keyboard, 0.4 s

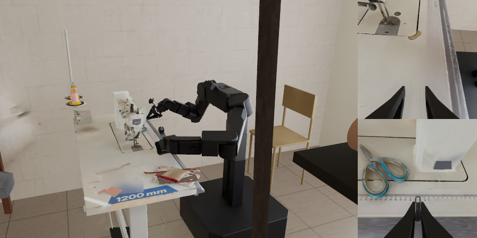R -216 752 2082, -79 55 -26, -33 -4 94, 8. L -94 751 1552, -29 65 71, 92 -3 40, 28. Base. Camera 805, 0 34 94, 100 0 0

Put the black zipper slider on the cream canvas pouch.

R> d14 r2 s52 q10 x8 L> d2 f1 w52 i4 e10 j3
